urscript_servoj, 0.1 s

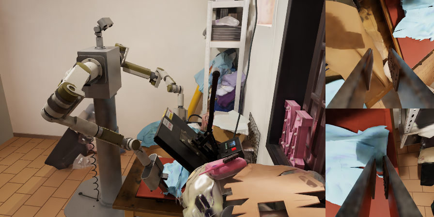R joints -43 12 -111 -135 -29 -113, 437 -474 113, 43 19 -88, -14 -95 -27, 9. L joints 21 76 -80 -81 56 -39, 491 -2 181, 2 -45 -89, -43 -81 40, 22. Camera 532 -1494 905, -10 93 -34, 99 10 0
servoj([-0.7567, 0.2084, -1.9397, -2.3541, -0.5090, -1.9686]) # right
rq_move(229) # right
servoj([0.3678, 1.3260, -1.4045, -1.4109, 0.9818, -0.6734]) # left
rq_move(189) # left

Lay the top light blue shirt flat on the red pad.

servoj([-0.7580, 0.2053, -1.9386, -2.3549, -0.5049, -1.9684]) # right
rq_move(255) # right
servoj([0.3652, 1.3189, -1.4171, -1.4062, 0.9840, -0.6802]) # left
rq_move(188) # left
